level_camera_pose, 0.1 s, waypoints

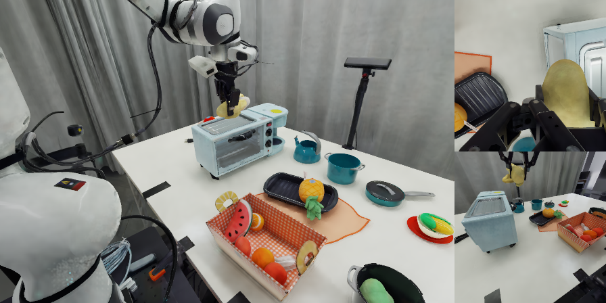R -19 241 745, -5 99 14, -43 -15 89, 46. Camera 561, -4 48 88, 100 8 0
R495560436495599514457485589046

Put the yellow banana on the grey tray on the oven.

R492565454494599509443489581006
